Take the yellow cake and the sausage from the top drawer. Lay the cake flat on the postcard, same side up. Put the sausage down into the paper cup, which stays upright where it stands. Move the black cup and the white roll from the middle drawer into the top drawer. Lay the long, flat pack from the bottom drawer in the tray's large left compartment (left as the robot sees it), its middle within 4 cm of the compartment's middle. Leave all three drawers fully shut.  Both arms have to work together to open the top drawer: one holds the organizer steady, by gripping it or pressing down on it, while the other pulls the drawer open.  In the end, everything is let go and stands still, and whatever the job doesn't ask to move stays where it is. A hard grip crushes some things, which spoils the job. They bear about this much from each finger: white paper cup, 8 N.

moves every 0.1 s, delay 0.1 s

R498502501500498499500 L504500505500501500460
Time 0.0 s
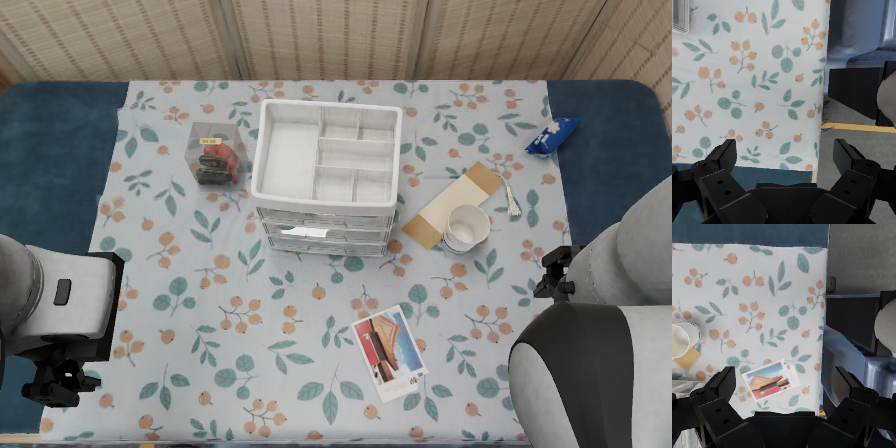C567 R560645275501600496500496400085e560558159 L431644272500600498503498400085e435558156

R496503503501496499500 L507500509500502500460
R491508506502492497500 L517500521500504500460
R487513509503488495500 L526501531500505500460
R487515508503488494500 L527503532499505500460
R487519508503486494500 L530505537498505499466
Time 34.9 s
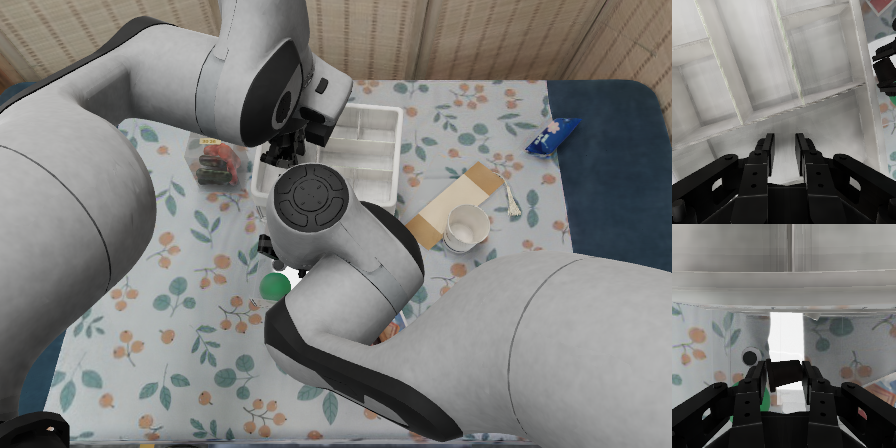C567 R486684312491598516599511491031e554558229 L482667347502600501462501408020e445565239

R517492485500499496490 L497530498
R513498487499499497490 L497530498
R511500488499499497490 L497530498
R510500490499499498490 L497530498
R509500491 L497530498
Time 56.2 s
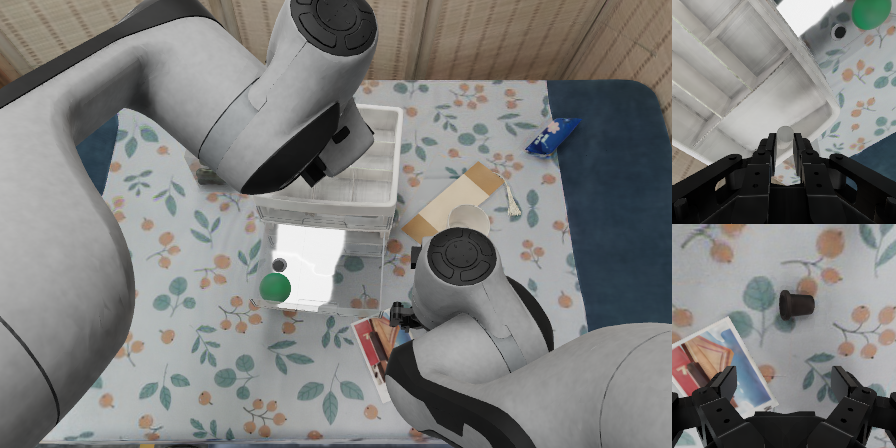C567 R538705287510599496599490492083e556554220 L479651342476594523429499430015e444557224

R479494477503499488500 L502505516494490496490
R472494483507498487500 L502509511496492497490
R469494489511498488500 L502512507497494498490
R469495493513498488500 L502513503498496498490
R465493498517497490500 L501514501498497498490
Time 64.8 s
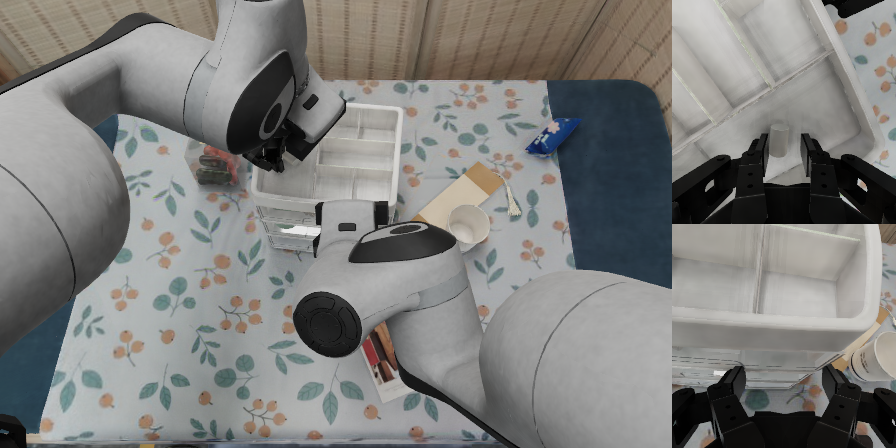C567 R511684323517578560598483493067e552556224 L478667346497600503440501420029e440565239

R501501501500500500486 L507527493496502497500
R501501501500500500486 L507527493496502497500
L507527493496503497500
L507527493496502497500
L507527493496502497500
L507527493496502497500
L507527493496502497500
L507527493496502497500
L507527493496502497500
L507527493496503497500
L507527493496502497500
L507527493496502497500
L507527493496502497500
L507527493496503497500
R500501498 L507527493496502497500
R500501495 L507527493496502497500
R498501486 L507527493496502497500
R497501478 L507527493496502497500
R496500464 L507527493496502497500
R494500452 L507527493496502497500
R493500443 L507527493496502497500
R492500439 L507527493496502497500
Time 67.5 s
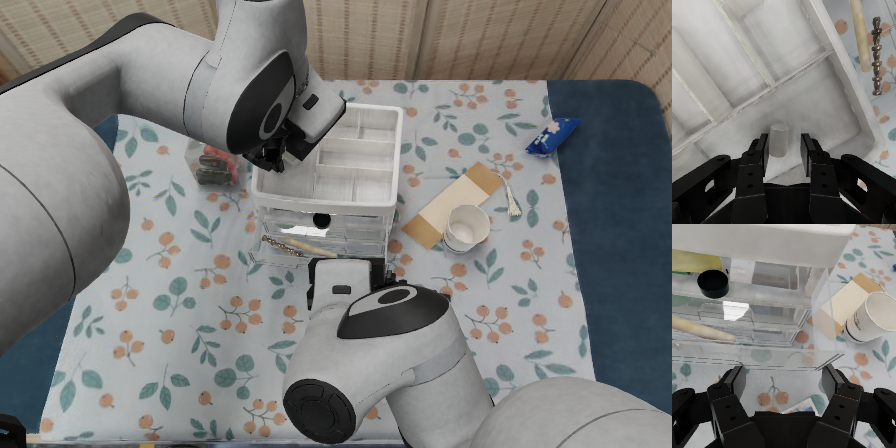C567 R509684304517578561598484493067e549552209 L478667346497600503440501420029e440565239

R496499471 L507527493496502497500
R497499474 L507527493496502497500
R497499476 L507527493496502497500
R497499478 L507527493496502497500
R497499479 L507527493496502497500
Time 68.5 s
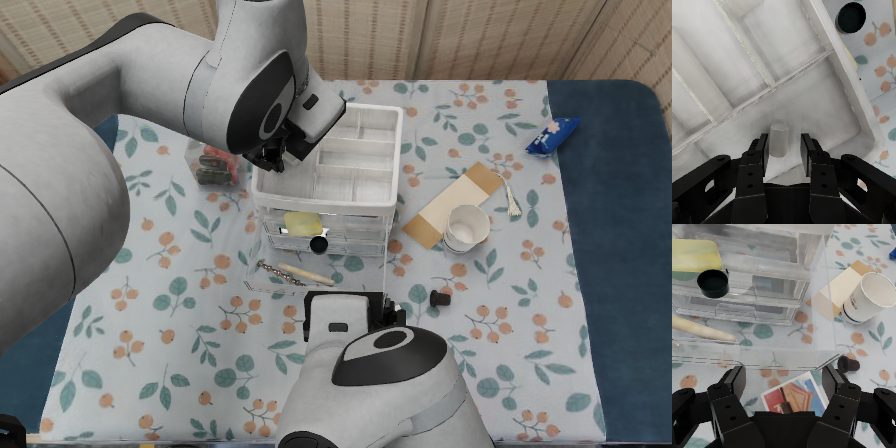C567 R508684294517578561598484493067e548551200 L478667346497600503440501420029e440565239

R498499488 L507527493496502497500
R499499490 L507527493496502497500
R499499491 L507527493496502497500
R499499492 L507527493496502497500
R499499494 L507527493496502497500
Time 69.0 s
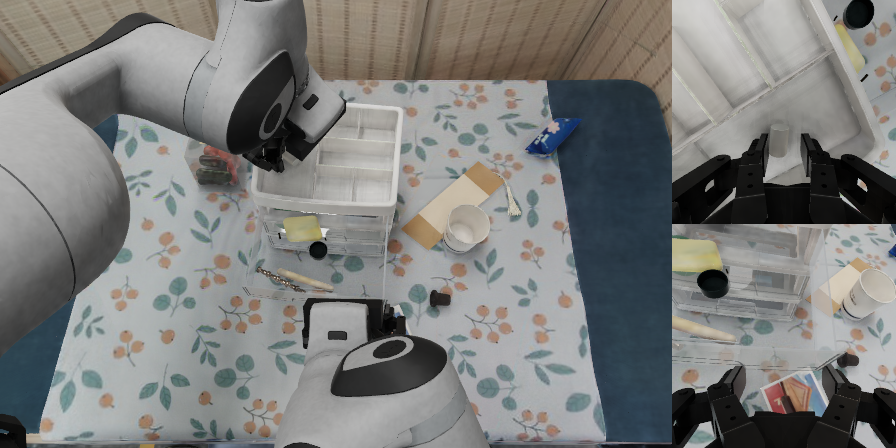C567 R508684291517578560598484493067e548551198 L479667346497600503440501420029e440565239

R500499497 L507527493496502497500
R500499497 L507527493497502497500
R500499497500500500518 L507527493497502497500
R500499497500500500518 L507527493497502497500
R500499497500500500518 L507527493497502497500
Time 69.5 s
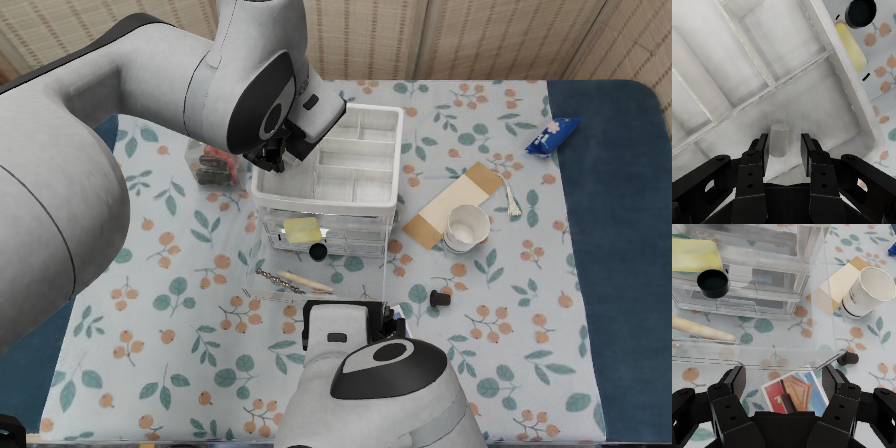C567 R508684291517578560598484493071e548551197 L479667346497600503440501420029e440565239

R499497499501500500510 L507527493497502497500
R497496502 L507527493497502497500
R496497504 L507527493497502497500
R497498503 L507527493497502497500
R498500503 L507527493497502497500
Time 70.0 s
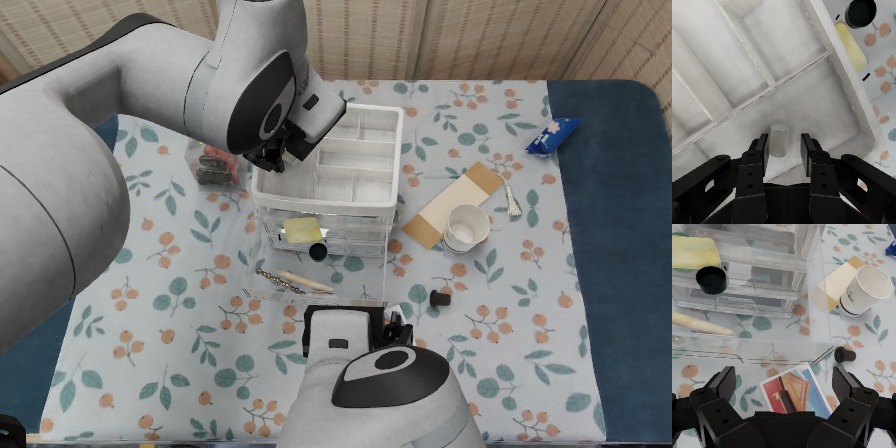C567 R509683289517578561598483493085e547551195 L479667346497600503440501420029e440565239

R498500503 L507527493497502497500
R498500503 L507527493497502497500
R498500503 L507527493497502497500
R498501502 L507527493497502497500
R498501500 L507527493497502497500
R499502497 L507527493497502497500
R499502491 L507526494497502497500
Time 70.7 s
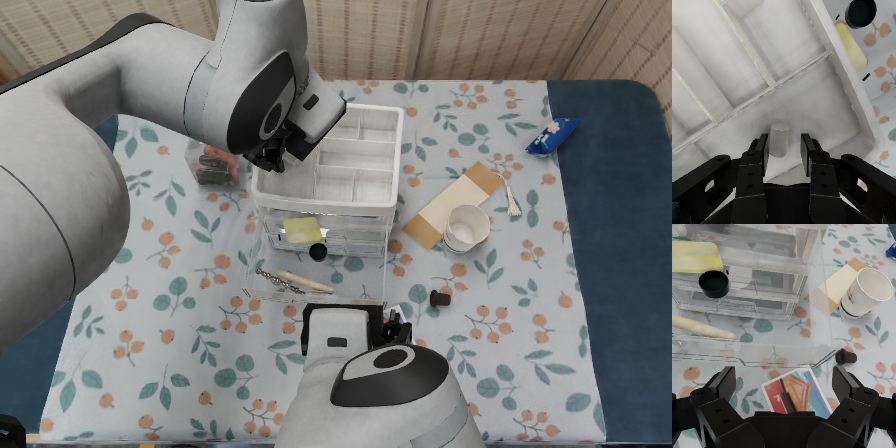C567 R508683290517577561598484493085e547551195 L479667346497600503440501420029e440565239

R499501486 L507524494497502497500
R504502482497500500500 L506520495497502497500
R511501480496500500500 L506515496497502497500
R524502483491501501500 L506510497497502497500
R534503487487502502500 L506504498497502497500
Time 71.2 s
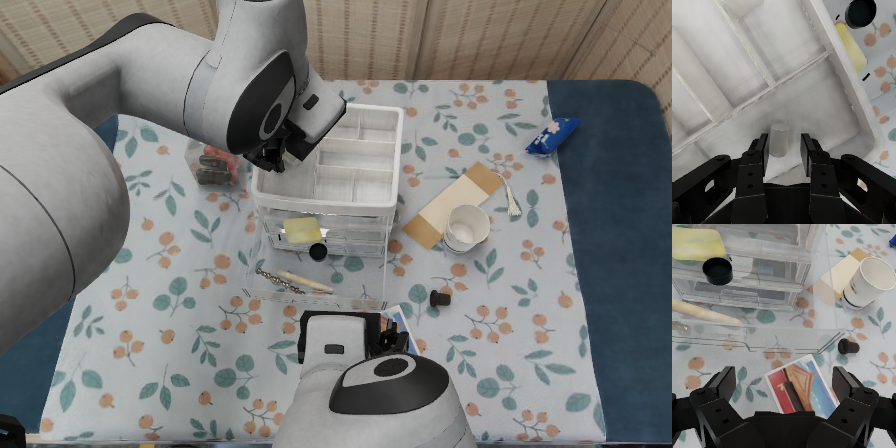C567 R508684286517580558599485493085e548551194 L479667346497600503440501420029e440565239

R545505490482502504500 L506502498497502497500
R550508490478502505500 L506499499497502497500
R538507491484501504500 L506499499497502497500
R536508491483500504465 L506498499497502497500
R536510490482500505465 L506498499497502497500
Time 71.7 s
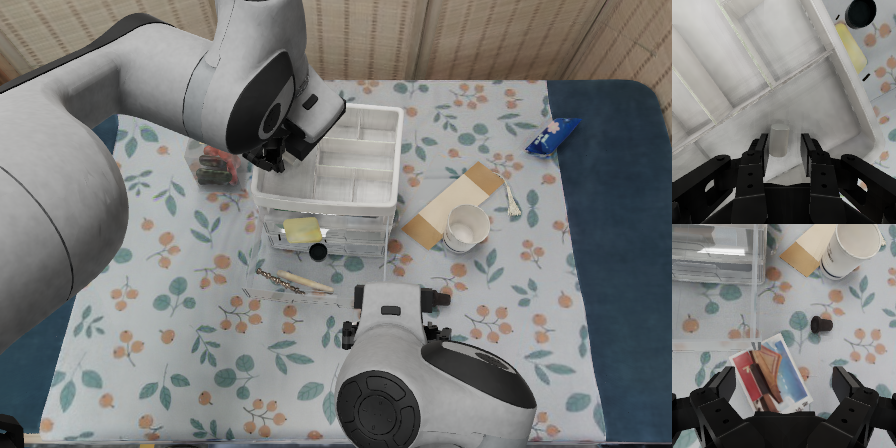C567 R522686286516591538599486491084e553550192 L479667346497600503440501420029e440565239

R538515498480500507468 L506498499497503497500
R540519507480500508477 L506498499497503497500
R530519509484499506487 L506498499497503497500
R524523518486498506500 L505498499497502498471
R519525527488498506500 L504498499498501499471
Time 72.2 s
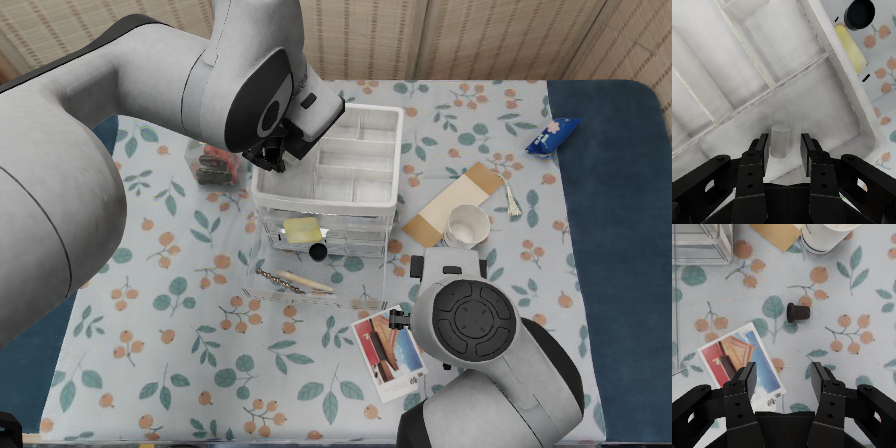C567 R536689287507598518599494491050e559550198 L479667346499600502439501421027e439565239

R518527533488498507500 L504498500499501500475
R520528536488498507500 L502498500499500500483
R520529538488498507500 L500499500499500500485
R515524529491498505500 L498499500500500500485
R509519521493498503500 L498499500500500501485
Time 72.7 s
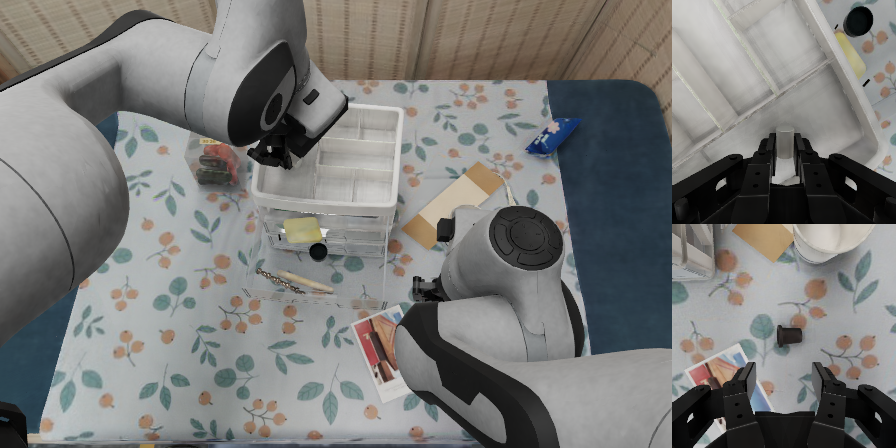C567 R542695298497600506600504491050e557552213 L481666346500600500438500422015e439565240

R505514511495498501500 L498496500
R503509505496498500500 L498494500
R503505502497498500500 L499484500
R502503500 L499477500
R503503499 L499476499
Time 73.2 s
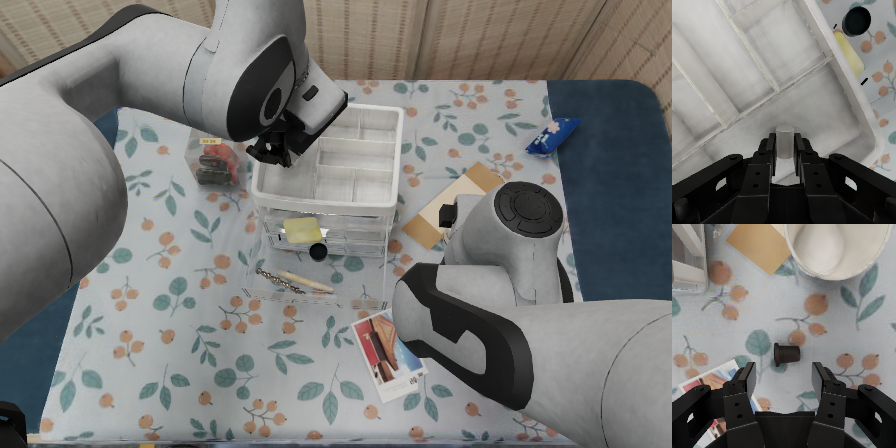C567 R543699303495600502600505492050e554554221 L480665347500600499438500422015e439565240

R503503499 L499475498
R503503499 L498476496
R503503500 L498478495
R502502501 L497481495
L497483495
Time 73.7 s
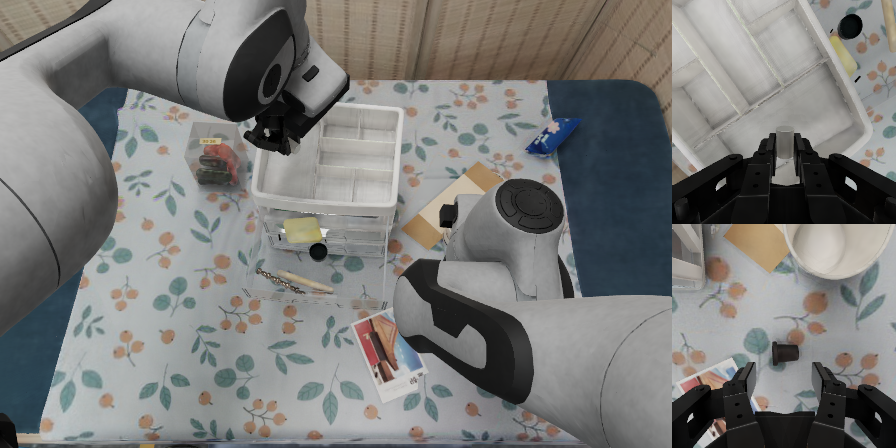C567 R544699302495600500600505493050e554555221 L481658347500600500438500422015e440565239

L497485495
L497486495
L498486495
L498487495
L498490495
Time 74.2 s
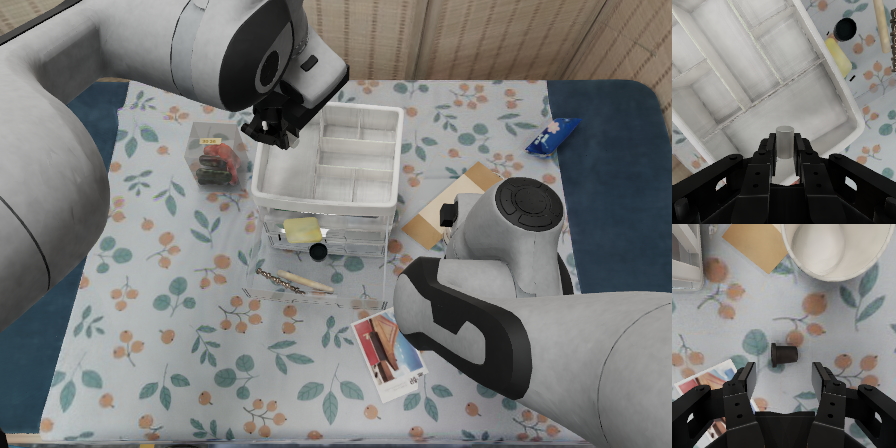C567 R544700303495600500600505493050e554555222 L481654348500600499438500422015e440564238

L497492495
L497494495
L497495495
L497495495
L498495495
L498495495
L498497495
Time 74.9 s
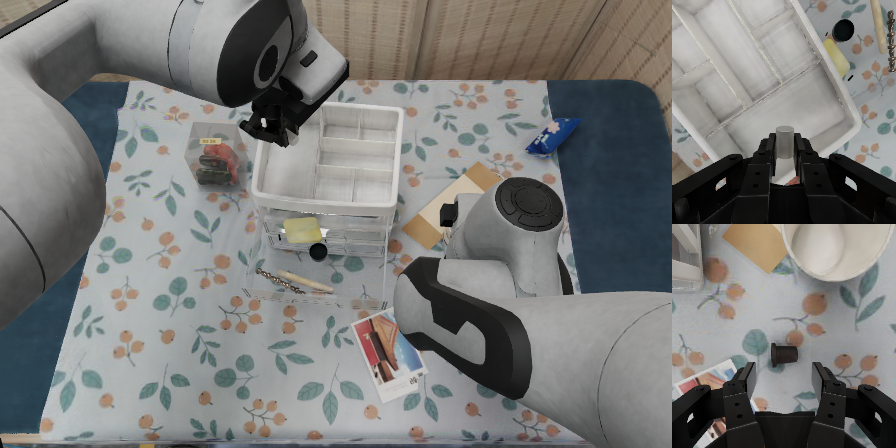C567 R544700303495600500600505493050e554555222 L481652347500600500438500422015e440564238

L498499495
L498501496
L498503497
L499502498
hold
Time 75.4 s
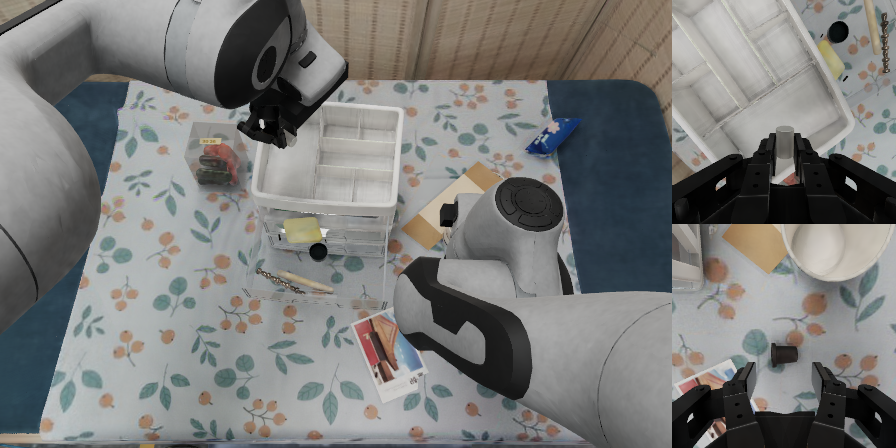C567 R544700303495600500600505493050e554555222 L480651346499600499438499422015e439563236

hold
L501500502
L501500503
L501500503
L501500502
hold
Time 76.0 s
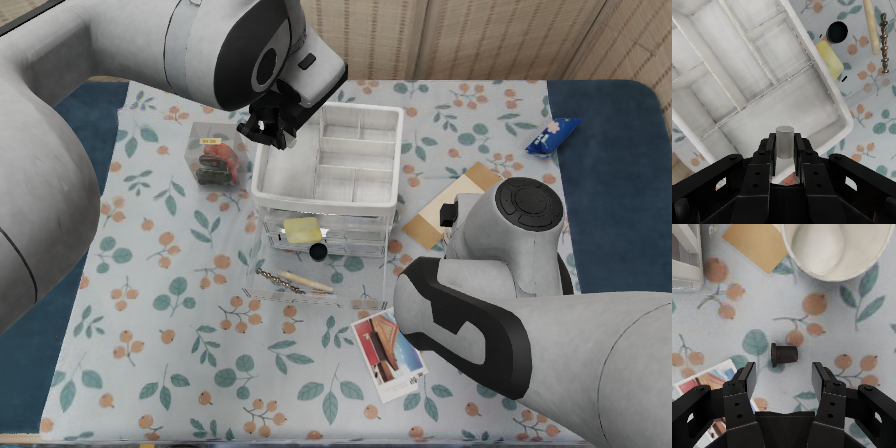C567 R544700303495600500600505493050e554555222 L480651346499600500438499422015e439563236

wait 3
R499502499 L501497496500502500490
R499504499 L501493491500504500490
R499510499501501500500 L502484480500508500490
R499516499 L502475470500512500490
R499518499 L501474470500511500490
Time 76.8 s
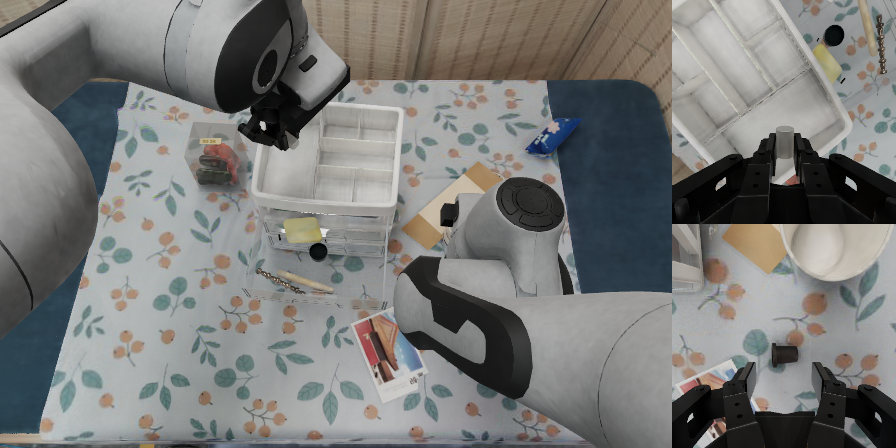C567 R544700302495600500600505492050e554555222 L481650344500600500434500425015e440561234

R499522500501501499500 L499471464500513501490
R499524501 L499470460499514501490
R499525502 L499470456499516502490
R500521502 L498477465499512502490
R500520503 L501480463499512502490
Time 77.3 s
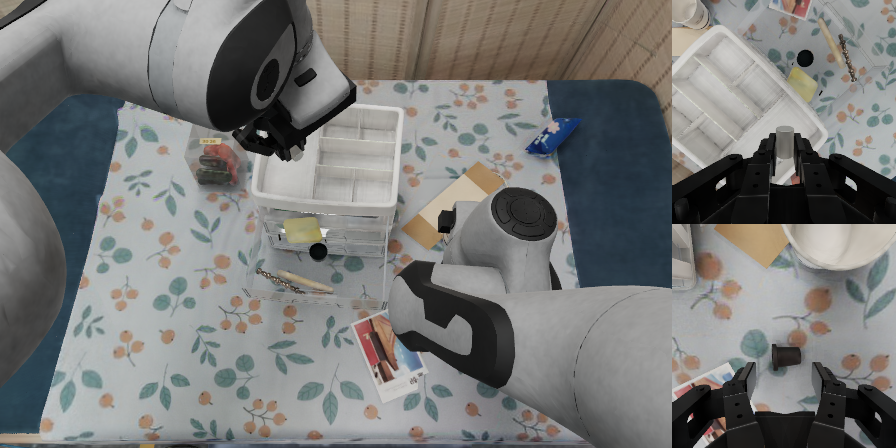C567 R543705301494600500599506491050e552556226 L484640333501600501422502437015e440556222

R501519503 L505483460499514501490
R501518504 L509485457498515501490
R501518504 L514489454499516501490
R502517505 L518492453499517502490
R502516505 L520496454499517502490
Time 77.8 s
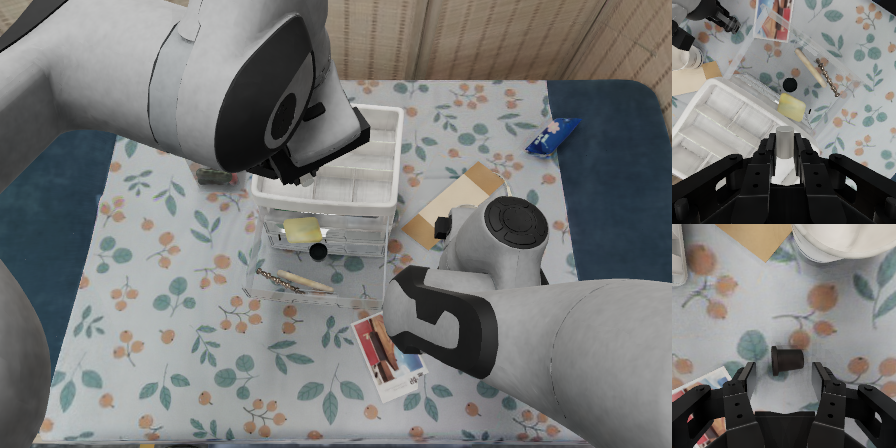C567 R543709301495600500599505491050e551558229 L489634321502600501412502452015e442552211

R502515506 L522509460499520502490
R502514506 L523520467499522501490
R502512507 L517519479500517501490
R502510507 L513527493500515500490
R502509507 L510533504500515500490
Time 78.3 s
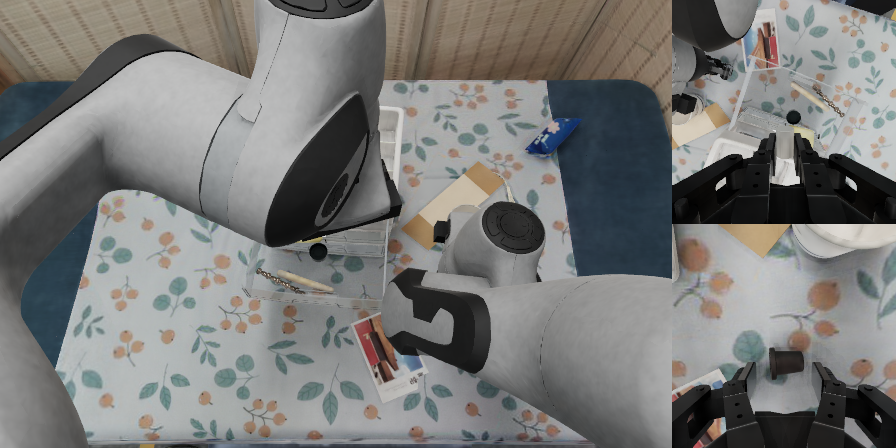C567 R543711300495600500599505491050e550559231 L497639308500600500403500474015e444551204

R502508507 L510539511500517500490
R501508507 L512546516500518500490
R501508506 L513549518500518501490
R501506504 L514549519500517501490
R501504502500501500460 L513550518500516501490
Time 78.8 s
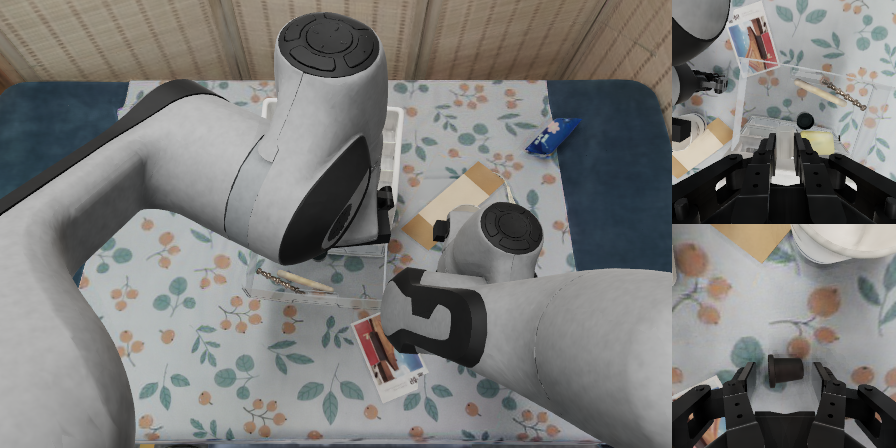C567 R543713302495600501599505491050e550560233 L500653311501600500400501493015e444553210

R500501501500501500460 L513550517500515501490
R500499500500500500460 L510538514500511501490
R499498500500500500462 L509535511500508501490
R499498499500500500471 L507534509500505501490
R500498498500500500471 L506530508501504502490
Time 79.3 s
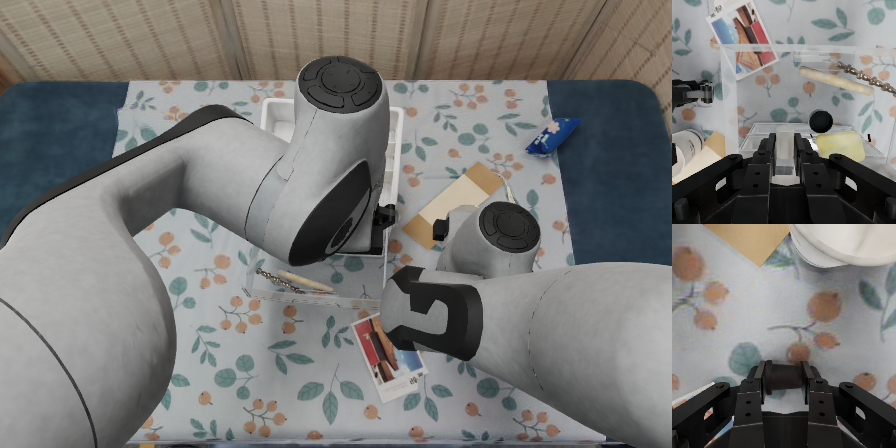C567 R543714303495600501599505491029e550561234 L502668314502600499400502506015e444556222

R500498498500500500472 L505529506501503502490
R500498498 L504523506
R500498498 L504519506
R500496498 L503516506
R500494498 L503514506
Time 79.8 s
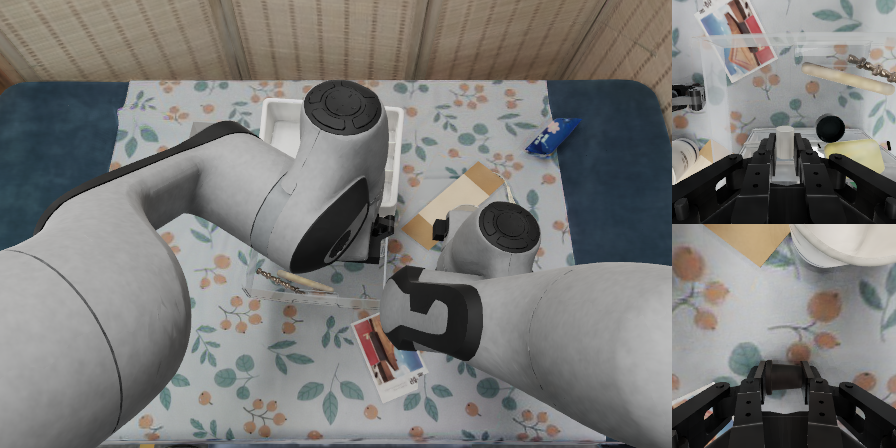C567 R543714303495600501599505491029e550561234 L502676314502600499400502510015e444558227

R500485498 L503513506
R500477498 L503511506
R500471497 L503509506
R501470495 L503507506
R500472493 L502506506
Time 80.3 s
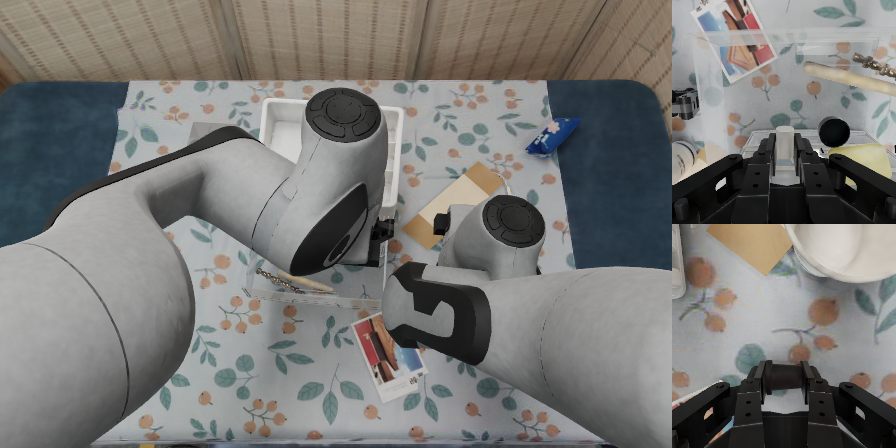C567 R543709304495600502599505492029e551559231 L503679314502600499401502510015e444559228

R500477491 L502505506
R500482490 L503505506
R501485489 L503503505
R501487490 L503501505
R502487490 L502499505
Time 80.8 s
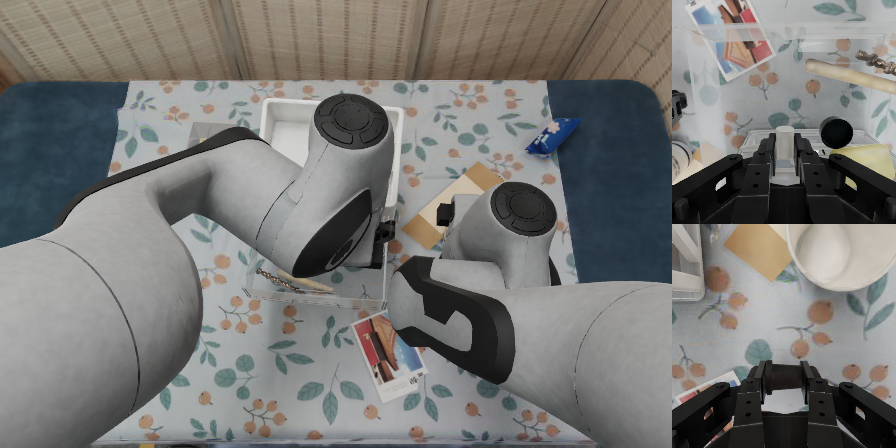C567 R543702305494600502599506492029e553556225 L503680315500600500400500509015e444559229

R501487491 L501498503
R501489491 L500498501500500500514
R501492491 L499499499499500500512
R501495491 L499499498499500500512
R502496491 L499500498
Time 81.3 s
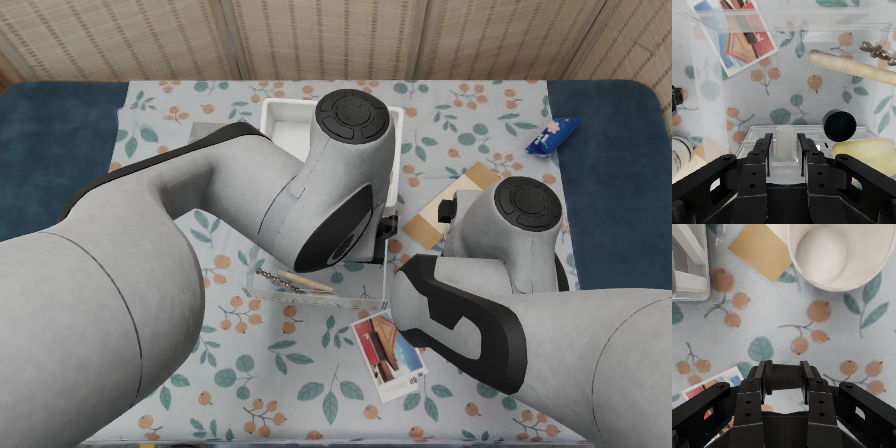C567 R543700305494600502599506492029e554555223 L503680316501600501400501509025e444560230

R502497491 L499500498
R501497492 L499500498
R500497495 L499499498
R500498497
hold
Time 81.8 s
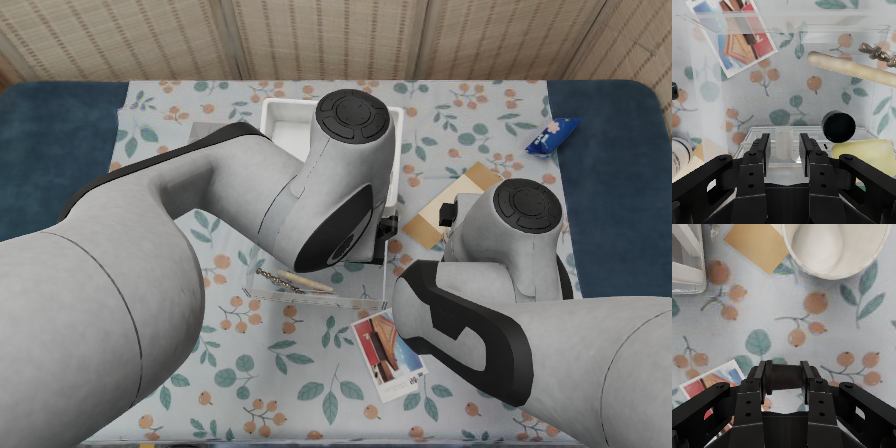C567 R543699302495600501599505491029e554554221 L503680316500600500400500509027e444560230

hold
hold
hold
hold
hold
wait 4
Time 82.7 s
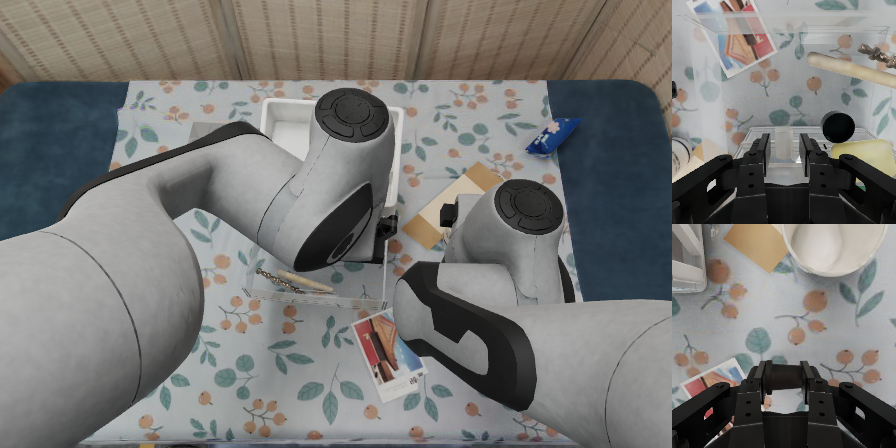C567 R543698302495600501599505491029e554554220 L503680316501600500400501508027e444560230

hold
hold
hold
hold
hold
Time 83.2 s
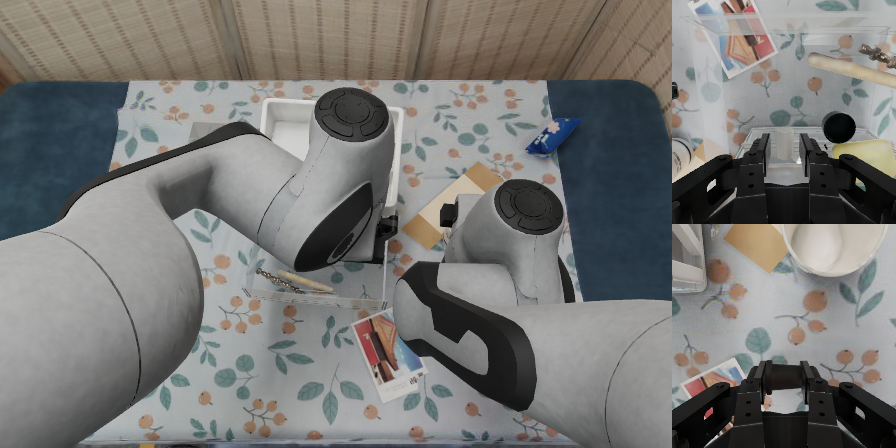C567 R543699302495600501599505491029e554554220 L503680316501600500400501509027e444560230

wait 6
R500500502
R500500502 L499495500
R500500502 L499490500
L498484498
L496479497
L491483492500501501500
L486489488500502501500
L479497482499503501477
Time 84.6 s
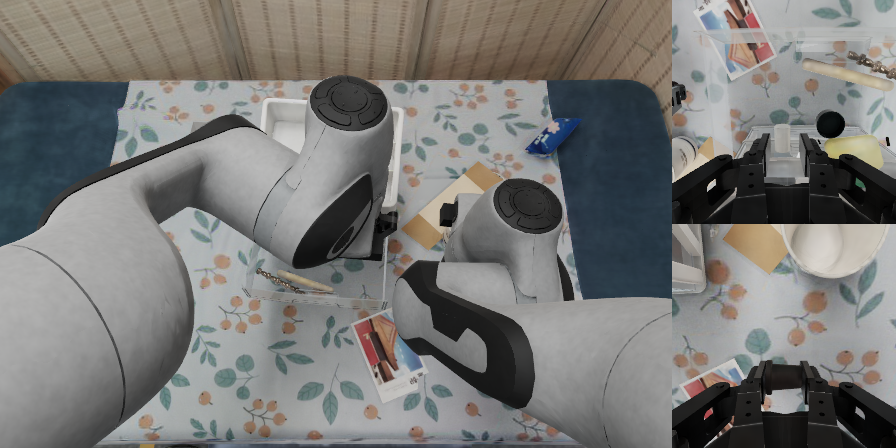C567 R543699302495600501599505491029e554554221 L502675315501600499400501509027e444558227

L473502476498504501477
L469504472498504501480
L468504470498504501489
L470503471499504501500
L472503473500504501500
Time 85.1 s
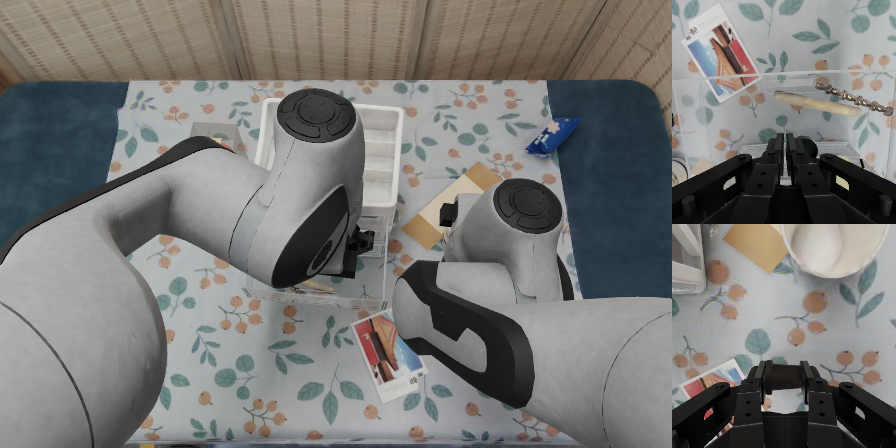C567 R543699302495600501599505491029e554554221 L495675307501600495401502514003e443555220

L477504478501503501500
L482505483
L488507489
L493508494
R500498500500502500490 L497509498
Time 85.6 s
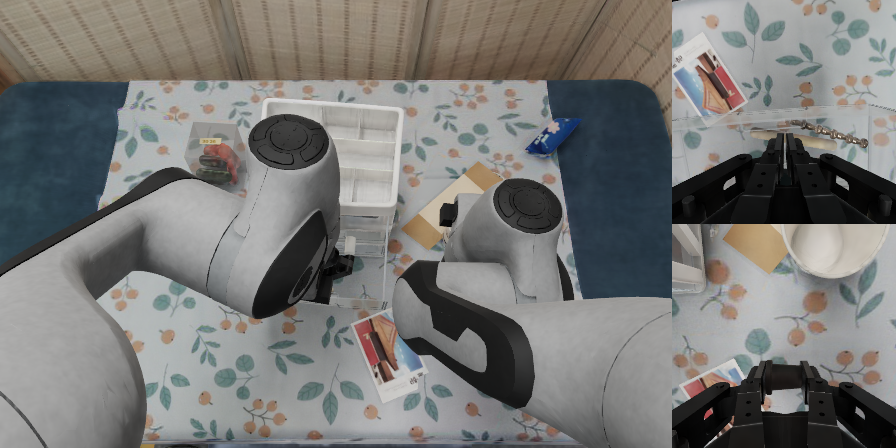C567 R543699302495600501599505491029e554554221 L488676300499600493402501517003e443553213

R500497500500504500490 L498508500
R499492501500510500490 L499507501
R498487500500516500490 L499506502
R498481500500522500490 L499505502
R497476498500526500490 L499505502
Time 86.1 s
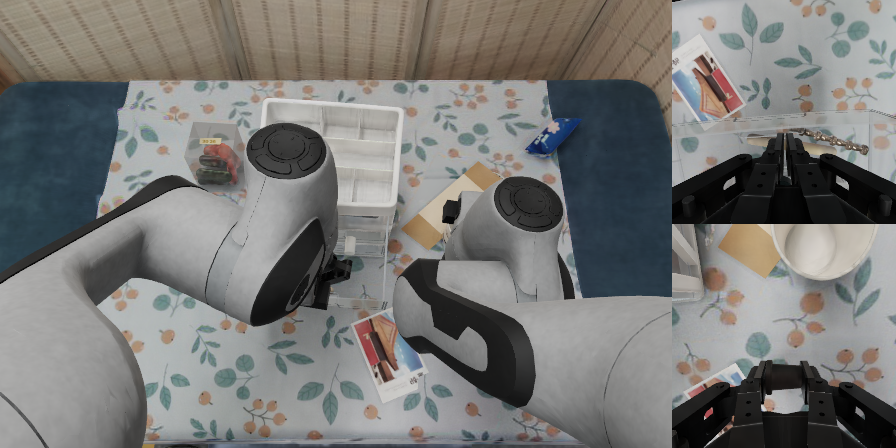C567 R543698303495600502598505482029e554554220 L488677299499600493402501517003e443553212

R497472497499528500490 L500505504
R497471495499529500490 L500504505
R497470494499529500490 L501503507
R497471494499529500490 L501502510
R498471493499529500490 L502503513
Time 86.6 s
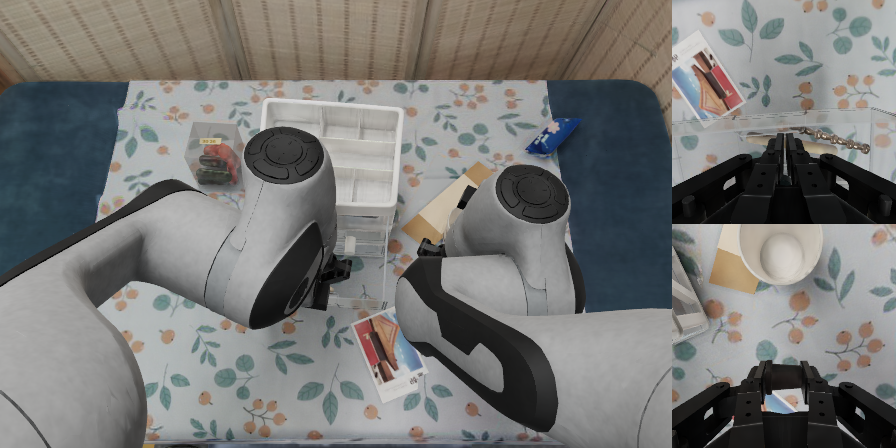C567 R543691305496600504587505452029e556553215 L488678300500600495401501517003e443553213

R498471493499529500490 L503503515
R498472493498529500490 L504503517
R498472493498530500490 L504503519
R498472493499530500490 L504504518
R499472494499530500490 L503504517
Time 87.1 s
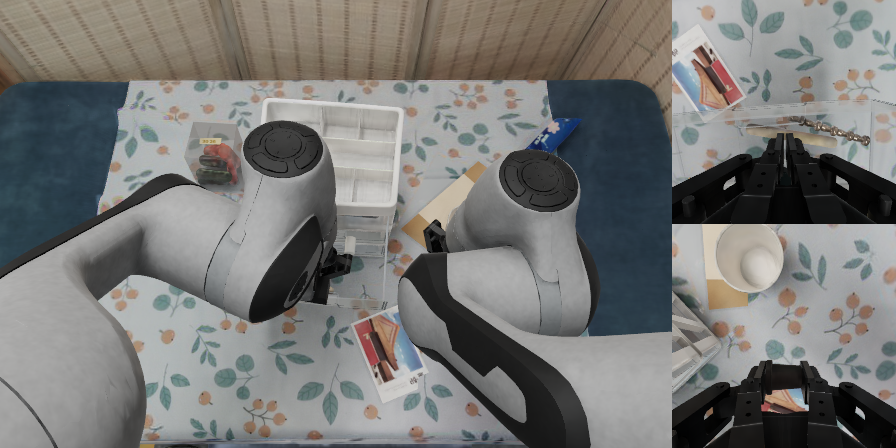C567 R542683305497600505566505425029e558551208 L488677302501600495402501517003e443553214

R499472493499529500490 L502504514
R499472493499529500490 L502504511
R500472493499530500490 L501503509
R500472493499530499490 L501502509
R500473493498530499490 L501495507
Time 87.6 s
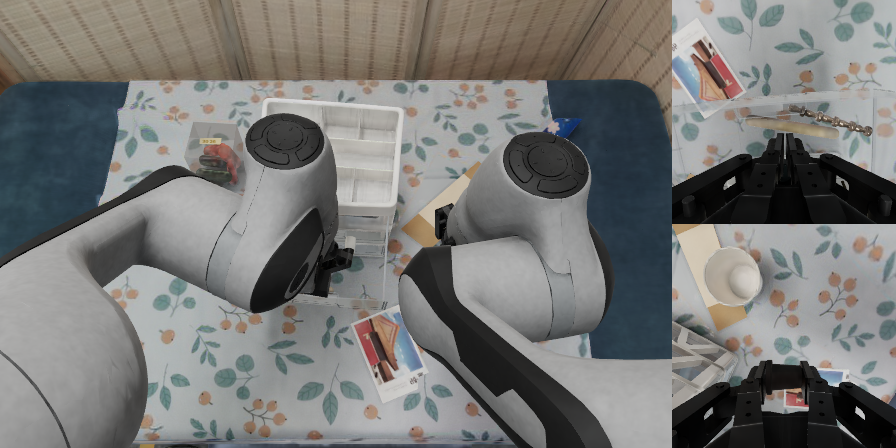C567 R541674305498600506536506407029e560550202 L488678304501600496402502518003e443554216

R500473494498529499490 L501488505
R500474494499528499490 L497479503
R500475494499527499490 L494471502
R501480493499521499490 L490469502
R501485493499516499490 L488469501
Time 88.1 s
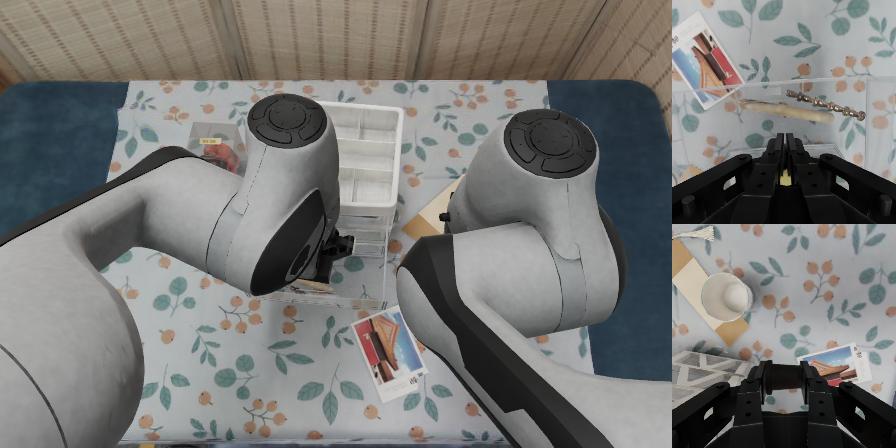C567 R540667306499600506504506400029e560550198 L488674308500600495401501517003e442554217

R502489493499511499490 L488473499
R502492493498508499490 L490477497
R502493492498507499490 L492482495
R502493493498505499490 L495486493
R502493493499504499490 L496487493
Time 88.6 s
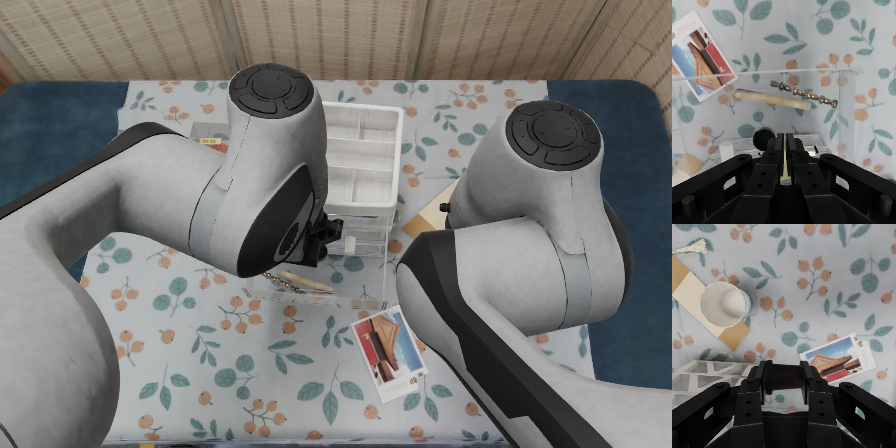C567 R540664306500600506494505400029e560550197 L484667310498600496401499516003e442553214

R501494493499503499490 L497486493
R501494493499503499490 L496485494
R501494493499503499490 L496484494
R501494493499503499490 L497487493
R502495494 L498489492
